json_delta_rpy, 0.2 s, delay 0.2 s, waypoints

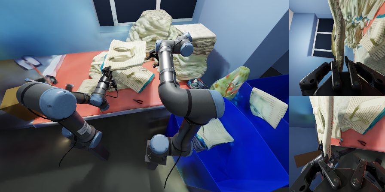R 512 -167 450, -17 77 -62, 15 -60 -78, 87. L 455 140 402, 100 0 10, 10 -8 -99, 33. Camera -233 -245 980, 62 10 -78, 16 -99 0

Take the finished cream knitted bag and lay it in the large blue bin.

{"right": {"position": {"x": 64.5, "y": 13.1, "z": 16.5}, "rotation": {"roll": 12.7, "pitch": 3.6, "yaw": -1.1}}, "left": {"position": {"x": -0.6, "y": 0.0, "z": -0.6}, "rotation": {"roll": 0.1, "pitch": 0.0, "yaw": 0.0}, "grip": 0.00}}
